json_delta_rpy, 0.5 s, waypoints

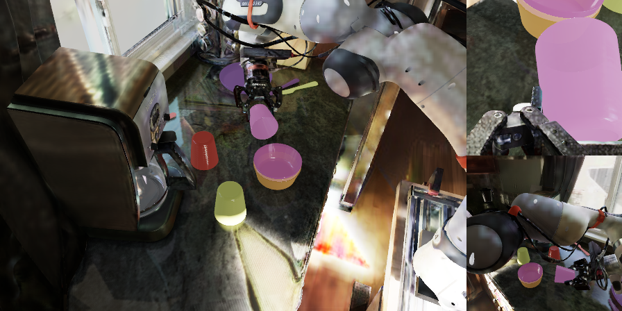R 530 -197 57, -41 75 -52, 84 53 11, 65. Camera 279 547 684, 29 -65 -70, -91 -41 0

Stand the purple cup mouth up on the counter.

{"arm": {"position": {"x": -4.8, "y": -10.8, "z": -18.8}, "rotation": {"roll": -0.6, "pitch": 6.7, "yaw": -1.9}, "grip": 0.29}}
